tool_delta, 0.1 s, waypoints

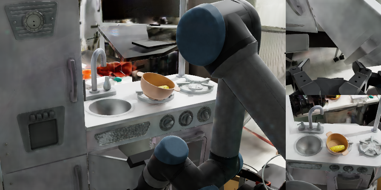R -12 754 1089, -29 84 46, 85 0 53, 85. Camera 835, 0 36 93, 100 0 0

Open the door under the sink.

R499479496493502510501
